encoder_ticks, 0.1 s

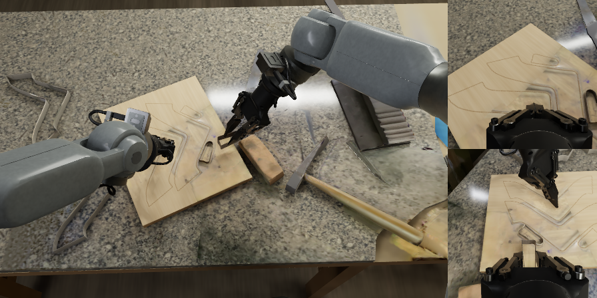R joints 51 64 -114 65 75 8 -65, 563 -73 62, -13 56 -82, 97 23 0, 23. L joints -52 -61 105 -95 -130 19 -23, 600 68 26, 51 -26 -82, -45 -89 0, 0. Camera 119 26 856, 46 -9 -88, -19 -98 0
2629,2771,755,2784,2899,2140,1303,23,1457,1351,3246,961,570,2267,1782,0

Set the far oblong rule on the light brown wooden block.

2631,2763,752,2785,2893,2154,1293,10,1457,1351,3246,961,570,2267,1782,0
